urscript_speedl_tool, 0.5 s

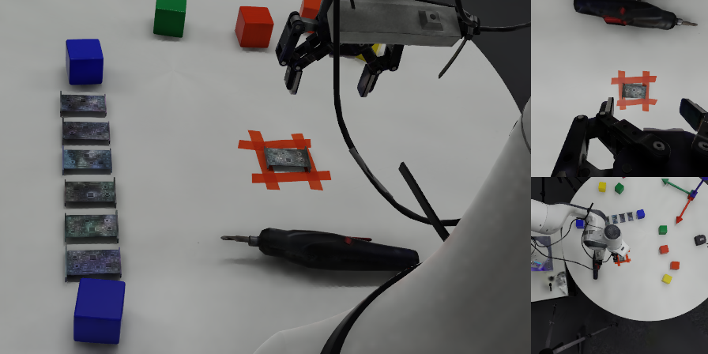R 184 529 679, 1 100 -1, -98 1 -18, 84. Camera 701, 14 71 69, 98 -20 0

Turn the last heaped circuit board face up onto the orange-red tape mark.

speedl(in_tool([-0.001, 0.001, 0.000, 0.00, 0.00, 0.00]), a=5)
rq_move(0)
